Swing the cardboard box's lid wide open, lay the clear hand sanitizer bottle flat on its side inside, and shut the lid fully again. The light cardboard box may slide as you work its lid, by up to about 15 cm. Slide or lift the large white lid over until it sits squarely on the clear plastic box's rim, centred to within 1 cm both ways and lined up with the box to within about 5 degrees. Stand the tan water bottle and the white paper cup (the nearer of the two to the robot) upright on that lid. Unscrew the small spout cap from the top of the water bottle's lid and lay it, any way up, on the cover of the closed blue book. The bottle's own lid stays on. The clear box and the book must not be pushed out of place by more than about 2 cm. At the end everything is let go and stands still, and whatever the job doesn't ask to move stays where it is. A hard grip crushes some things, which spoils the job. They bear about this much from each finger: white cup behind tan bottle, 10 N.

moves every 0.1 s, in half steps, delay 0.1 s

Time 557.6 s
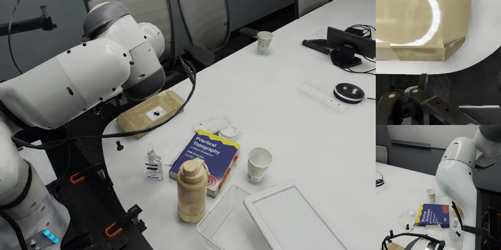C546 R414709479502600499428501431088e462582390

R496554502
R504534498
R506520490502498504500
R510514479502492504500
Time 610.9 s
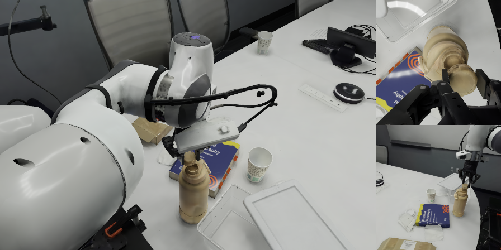C546 R496651370499600501405500469039e436555272

R534484566497514499490
R536490571495520498490
R541500571495526498490
R546504577493532499490
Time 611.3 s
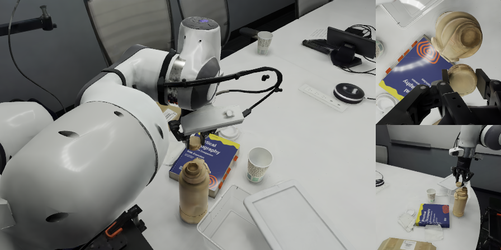C546 R500647381499600503403500474039e444554277

R540506556493526499490
R542508561495526498490e560484570
R547512566494528496490e560486575
R552514575494532496490
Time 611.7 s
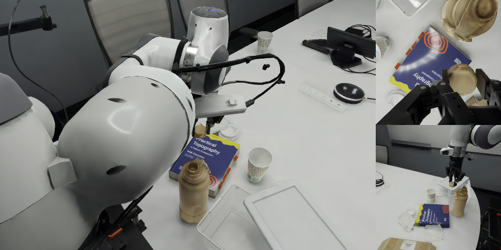C546 R505647391499600503401499484039e453554285

R542514560494526496490
R542526561494526496490
R544538561494530496490
R549550565494534496490
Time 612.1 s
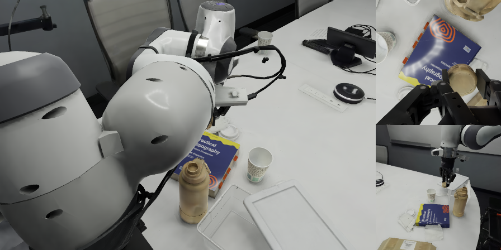C546 R509648401498600502400498495039e461555293

R542542551495528496490
R539554545495528494490
R535568538496530493490
R537586537496532493490
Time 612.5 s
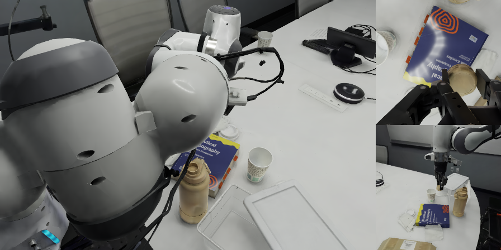C546 R513654409496600501400496508039e468557302

R532570528495524491490
R526576525497524490490
R523584524500524491490
R523598522500528491490
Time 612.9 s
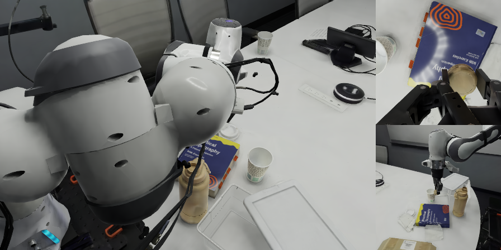C546 R515664412496600500402497519039e471560308

R518582518501522493490
R515586521501522493490
R516590523501522493490
R516602523501526493490
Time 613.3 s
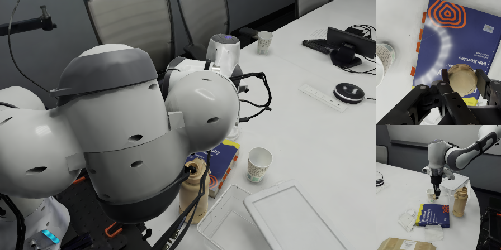C546 R516675413497600500404497528039e475565311

R514584522501520493490
R512588523502520495490
R514592522501522493490
R514600520501522493490
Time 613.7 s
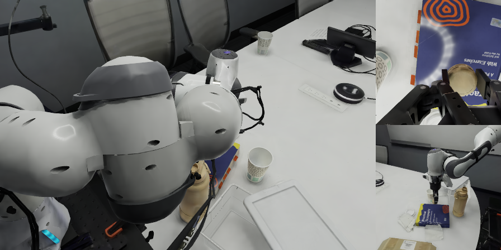C546 R517687414497600500407497537039e477571314

R512610519501516493490e523570533
R508614521502512495490
R507588519502508495490
R506568517502506495490
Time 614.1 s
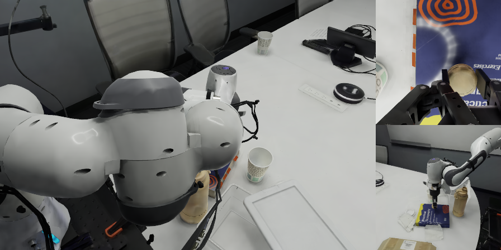C546 R518700415497600499410498543039e480578317

R508552516501504493490
R509540513500504491490
R508534512500504491490
R505530511500504491490
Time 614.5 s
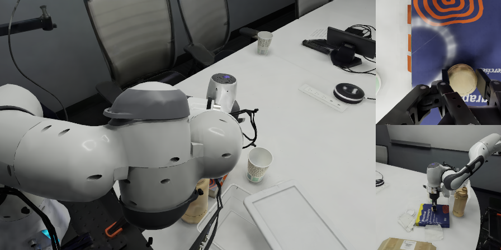C546 R518706416496600500410497544039e481583318

R505526509501502493490
R505524509501502493521
R505522509501502493521
R503520510501502493521
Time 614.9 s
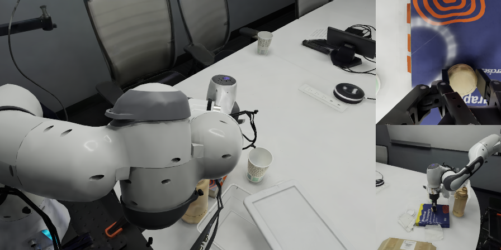C546 R518707416496600500410497544042e481584319

R502520508501502493515
R502520508501502493506
R501518506499502494500
R501512506
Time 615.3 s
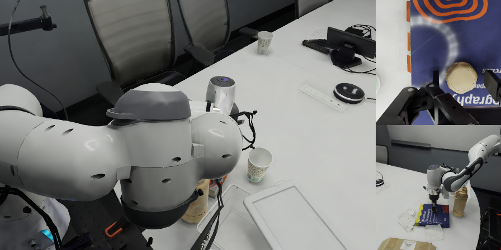C546 R518708416498600500410498544060e481585319

R502504504
hold
R504498498
R503498496
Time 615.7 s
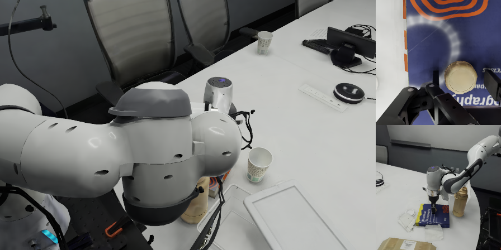C546 R518709417500600500411500545060e482585321

hold
R498472496
R496448497
R496424497
R493406490
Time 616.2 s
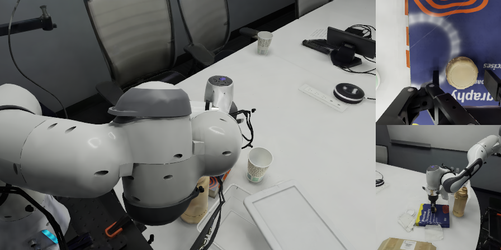C546 R520707419501600501411500545060e481584320

R488424481
R483448475493500504500
R480470474494498505500
R477482476494500505500
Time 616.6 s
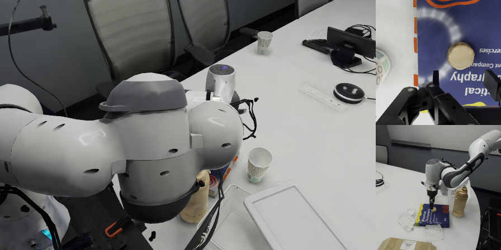C546 R521699420503600502411501545060e481580319

R478486480495500507500
R478486480495500507500
R485484483496500505500
R492486488
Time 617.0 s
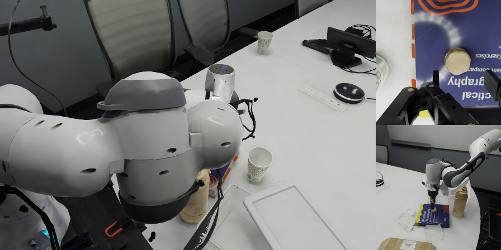C546 R519698418500600501411500546060e480579318

R496490493
R499496498
hold
hold
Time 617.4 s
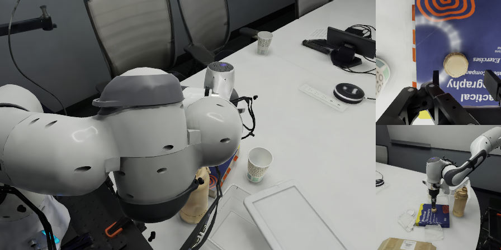C546 R518696416500600500411500546060e480577318

R502504504
R502504504
R502504504
R502504504
R502504504
R502504504
R502504504
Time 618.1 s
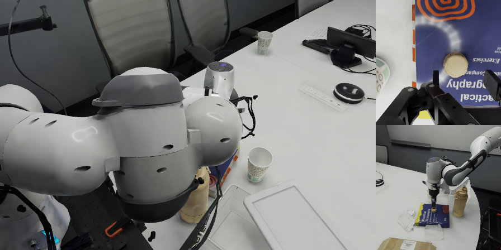C546 R518696417500600500411500545060e480577318

R502504504
R502504504
R502504504
R502504504
R502504504
R502502504
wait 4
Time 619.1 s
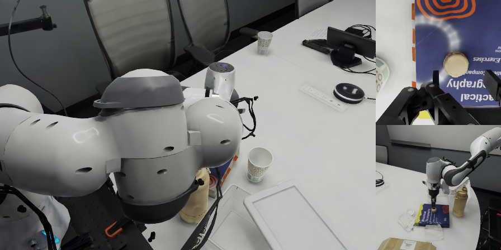C546 R519697417500600500411500545060e480577317

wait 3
R500456491500484500500
R499410485500470500500
R499368476500458500500
R497344463497454499500
R492338450495450496500
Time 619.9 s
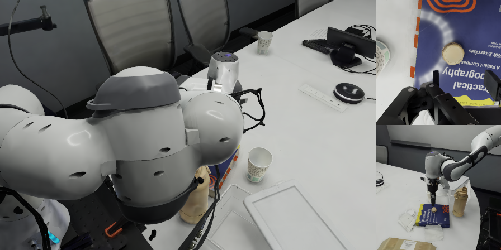C546 R520686419498600502405498532060e478574315

R487342444494450496500
R483360430493448495500
R482376421494448496500
R483400401494446496500
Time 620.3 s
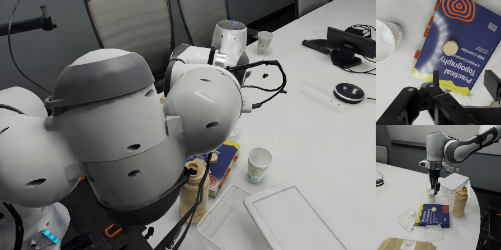C546 R520665415498600503401498510060e474564309

R482420386495448496500
R482448377495452496500
R481468375496458497500
R480482385496462497500
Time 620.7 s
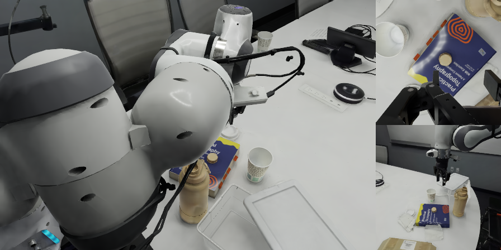C546 R520651401499600502402499480060e465558297

R480490389496464497500
R480492394496464497500
R480494395496466497500e433506426
R482498395498464496500e432514424
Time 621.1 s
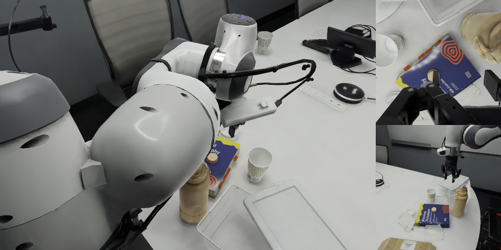C546 R519650385499600500407499462060e456557286

R487502399500462496500
R490504413502464495500
R491508426502472495500
R492508439502478495500
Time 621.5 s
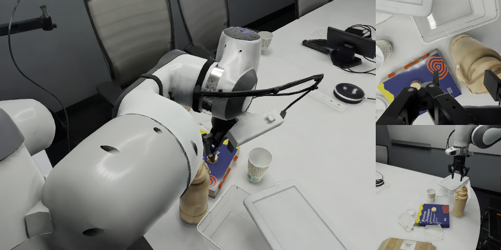C546 R517650371497600500416498446060e448558278

R492508450499484494500
R494508458499486494500
R495506464499490494500
R497506468499492494500
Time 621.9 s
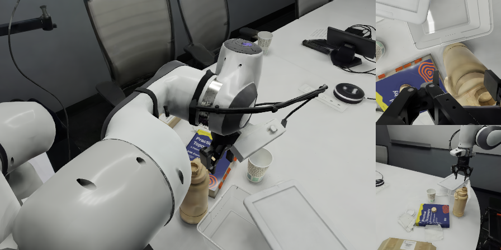C546 R516652364497600500420498440060e444560273

R498506470499492494500
R499506471499494494500
R499506471499494494500
R499508471499494494500
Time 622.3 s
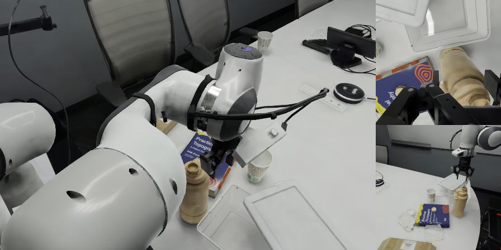C546 R516653361497600500423498437060e442561272

R499506476499496494500
R499506480499498494500
R499504485499498494500
R498504487499498494500
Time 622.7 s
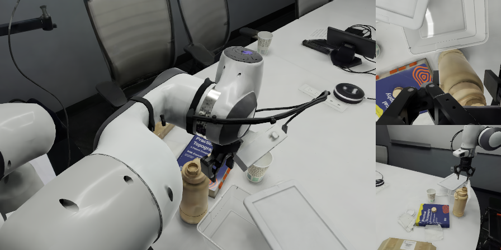C546 R516653359497600500424498435060e441561271

R498504487
R498504487
R499502489
R499500494
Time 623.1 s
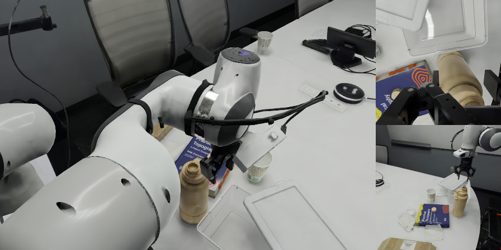C546 R516654358499600499424498435060e440561270

hold
R502496504
R504494507
R503496505
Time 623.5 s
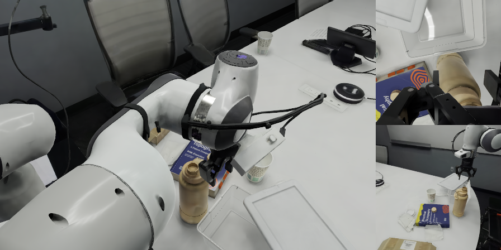C546 R515654357499600499424499435060e439562269

R502498504
R501500502
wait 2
R522512482500506500500
R542524463500512500500
R559534448500516500500
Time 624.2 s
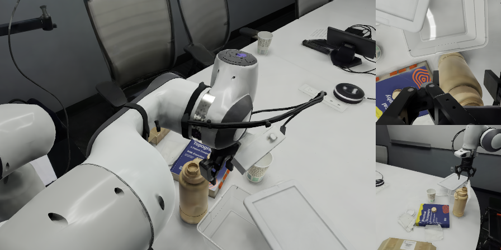C546 R517654357500600500424500435060e439562269

R568542439501520502500
R572544439501520502500
R572544443501518502500
R574544447501516502500
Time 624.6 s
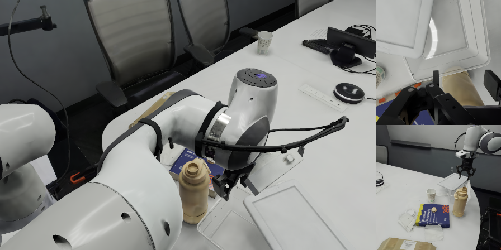C546 R525659347501600500418501443060e439564269

R574546451501514502500
R575546453501514502500
R576548455502514504500
R577550452502514504500
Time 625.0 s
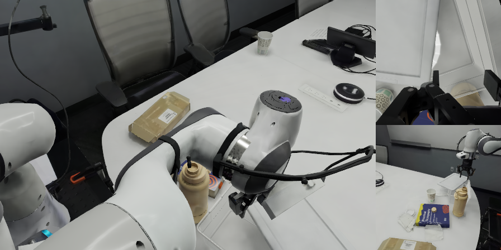C546 R535664338501600499413501451060e441567269

R577550452502514504500
R573556454501514502500
R567558459501514502500
R560558467502512504500
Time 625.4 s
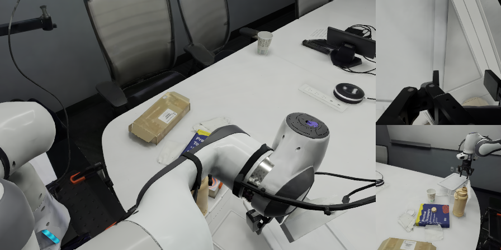C546 R544670330501600499409501458060e445571270

R549550477502510504500
R537550488502506504500
R525548496
R516546501
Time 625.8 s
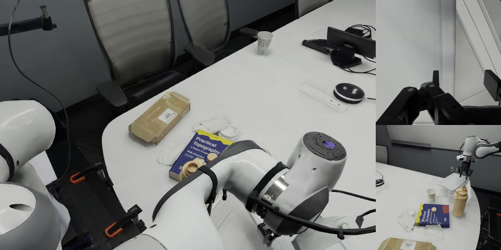C546 R550676325501600500407501464060e448576271

R513542503
R513538503
R512536501
R510536502
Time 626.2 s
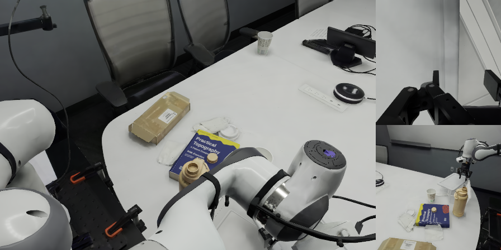C546 R551680325501600501407501464060e450578271

R510536502
R508532503
R508526503
R508520503
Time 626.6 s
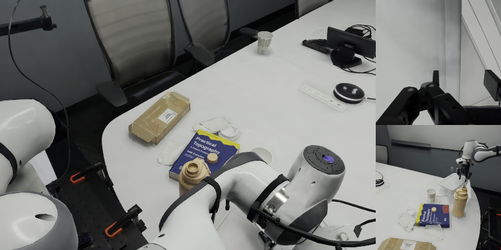C546 R551683324501600501407501464060e450580271

R508516503
R506516504
R506514504
R505510504
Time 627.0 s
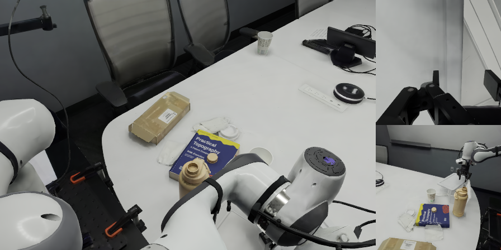C546 R552684324500600500407500464060e451580272

R504506503
hold
hold
R496498497
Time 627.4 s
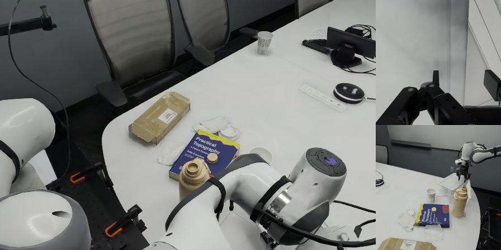C546 R553685325500600500407500463060e452581273

R496498497
R496498500
R496498500
R496498500
R496498500
R496498500
R496498500
R496498500
R496498500
R496498500
R496498500
R497498499
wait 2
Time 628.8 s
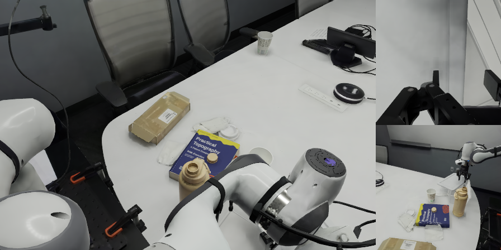C546 R552685325500600500407500463060e452581272

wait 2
R500506500
R500518500
R500526500
R502534499
R503538501
R506538504
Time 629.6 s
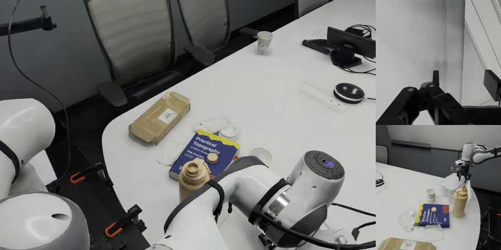C546 R551687324499600500407499463060e452582272

R510534506
R513530507
R514524506
R516522505
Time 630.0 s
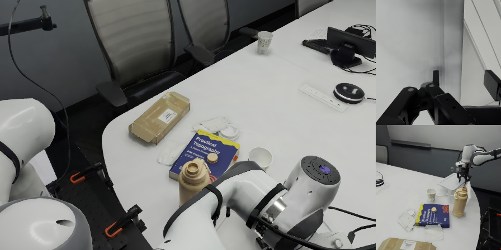C546 R550690324498600500407499463060e452583272

R515518503498500496460
R515516503498500496460
R516516505499500498460
R514516506501502497460
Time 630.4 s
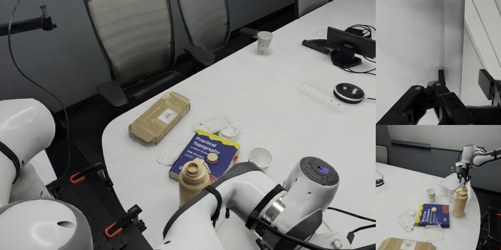C546 R551691324499600500407499463043e452584272

R513514504499502498461
R510512502500502500471
R502512499500502500476
R500512500500502500476
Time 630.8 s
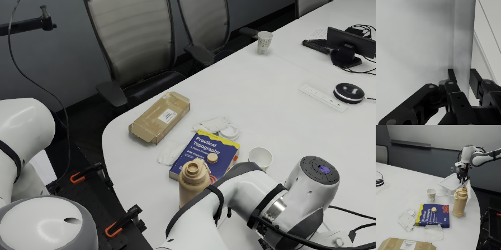C546 R552691325500600500407500462024e453584273

R499512498500502500476
R499512498
R499512498
R499512498
R499512498
R499500498
R499490498
R499478498
R497468499
R497456499
R497444499
R494448496
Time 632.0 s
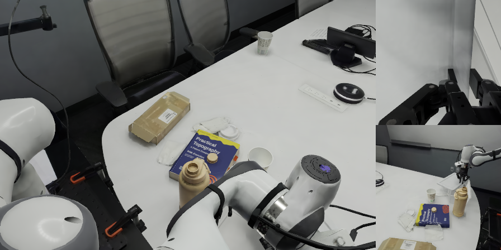C546 R553690326501600500407501462023e453584273

R490456494
R484464490
R482468491
R482468491498502505490
